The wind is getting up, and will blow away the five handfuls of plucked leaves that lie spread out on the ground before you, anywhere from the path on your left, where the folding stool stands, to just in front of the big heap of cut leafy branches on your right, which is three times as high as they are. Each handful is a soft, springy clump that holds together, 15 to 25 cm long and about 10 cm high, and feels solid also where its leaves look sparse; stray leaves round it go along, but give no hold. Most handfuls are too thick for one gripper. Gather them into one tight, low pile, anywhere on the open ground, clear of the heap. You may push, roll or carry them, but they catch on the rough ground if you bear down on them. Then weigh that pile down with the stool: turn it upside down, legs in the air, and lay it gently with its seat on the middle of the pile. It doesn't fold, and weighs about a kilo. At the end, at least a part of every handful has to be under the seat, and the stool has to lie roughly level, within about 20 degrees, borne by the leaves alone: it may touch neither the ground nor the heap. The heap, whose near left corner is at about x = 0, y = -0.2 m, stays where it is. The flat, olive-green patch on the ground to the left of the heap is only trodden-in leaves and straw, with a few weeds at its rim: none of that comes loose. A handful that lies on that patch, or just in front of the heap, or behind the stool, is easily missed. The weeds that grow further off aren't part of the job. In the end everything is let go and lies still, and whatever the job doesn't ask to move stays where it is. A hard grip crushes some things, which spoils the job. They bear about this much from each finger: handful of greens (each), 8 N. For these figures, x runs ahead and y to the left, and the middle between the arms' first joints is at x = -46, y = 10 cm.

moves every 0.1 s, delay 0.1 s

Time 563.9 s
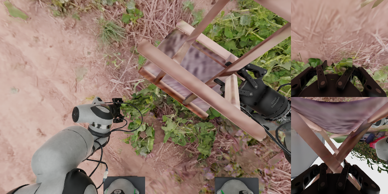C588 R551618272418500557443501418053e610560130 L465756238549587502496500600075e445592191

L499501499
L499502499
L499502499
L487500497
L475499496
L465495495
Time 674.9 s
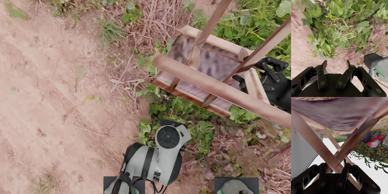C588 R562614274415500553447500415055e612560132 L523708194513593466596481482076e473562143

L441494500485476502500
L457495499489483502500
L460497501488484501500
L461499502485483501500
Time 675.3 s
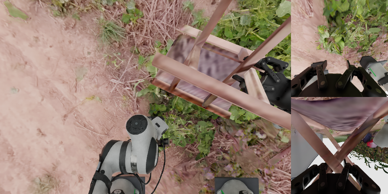C588 R562614274415500553447500415055e612560132 L508707195521588458598480505076e469561144

L456501503482481501500
L452505506479479501500
L451509508478479501500
L451512508477479501500
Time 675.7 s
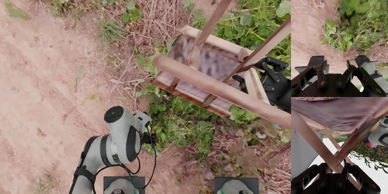C588 R562614274415500553447500415055e612560132 L497705195531580449595479525076e466562149

L452513508477480501500
L454513507477481502500
L465511505482486502500
L469510504484488503500
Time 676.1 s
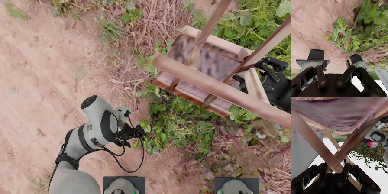C588 R562614274415500553447500415055e612560132 L485706198544568442587484546076e462567161

L473508502485489503500
L474506501486490503500
L475505500487490503500
L481505499490493503500
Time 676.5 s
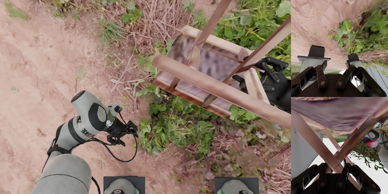C588 R562614274415500553447500415055e612560132 L478708200550561439582490556076e459571170

L483505498491494502500
L485505497492495502500
L485504497492494502500
L484504497491494503500
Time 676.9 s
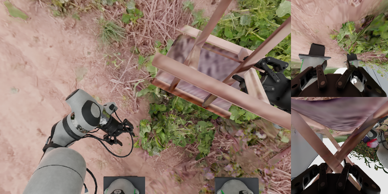C588 R562614274415500553447500415055e612560132 L475708200553557438579492561076e457573173

L484504498491493503500
L485504498492494502500
L488505497493495502500
L492504496494496502500
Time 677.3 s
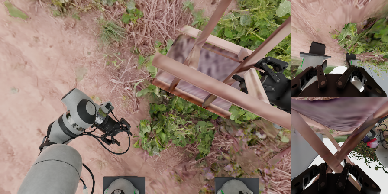C588 R562614274415500553447500415055e612560132 L472708201556555438576495564076e456575176

L494504496495497503500
L495503495496498503500
L495502495496498503500
L495502495497499502500
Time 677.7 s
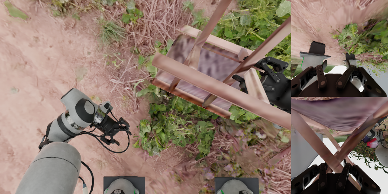C588 R562614274415500553447500415055e612560132 L471709201557554438575497566076e455576177

L495502496
L496502497
L497501497
L498500498
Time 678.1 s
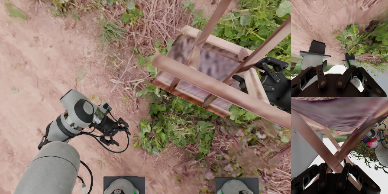C588 R562614274415500553447500415055e612560132 L470709200558553438574499567076e454576177

hold
L498500499
hold
hold
hold
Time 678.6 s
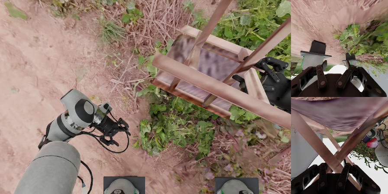C588 R562614274415500553447500415055e612560132 L470709200557553437575499566076e454576177

hold
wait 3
R502509488500498501490
R503518476501496501490
R503517477501496501490
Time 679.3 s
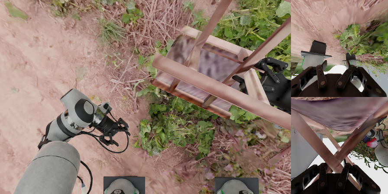C588 R562615273415500552448500415055e612560132 L470709200556553437575499566076e454576177

R504521471502496501490
R504522467502496501490
R504524461503495501490
R504518468503496501490
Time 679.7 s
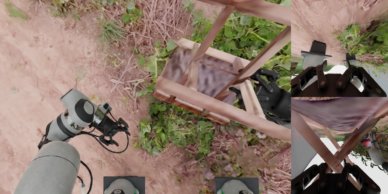C588 R562622265412498548453499412055e613560132 L470709200556553437575499566076e454576177

R504518466503496501490
R504519465503495502490
R504522460503494502490
R504517468503496502490
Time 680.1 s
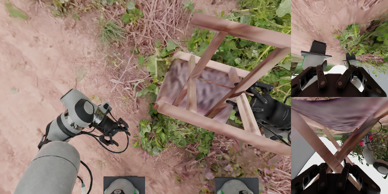C588 R563629256409496542458500409055e614560131 L470709200556553437575499566076e454576177

R505519467503496502490
R505520466503496502490
R504524461503494502490
R504519470503496502490
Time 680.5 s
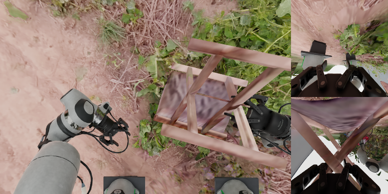C588 R564635246407494537462501407055e614560131 L470709200556553437575499566076e454576177

R504521469503496502490
R504523469503495503490
R504527464503494503490
R504523472502495503490
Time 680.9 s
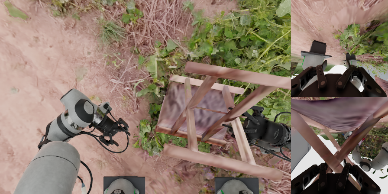C588 R565641236406493532467503406055e615560132 L470709200556553437575499566076e454576177

R504525471502495504490
R504526469502495504490
R504528463502494504490
R504523471502496504490
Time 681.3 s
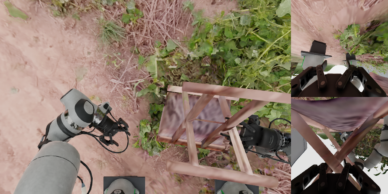C588 R566649227404492527473504404055e617560137 L470709200556553437575499566076e454576177

R504524470502495504490
R503526469502494505490
R503530464503492505490
R503524472502494505490
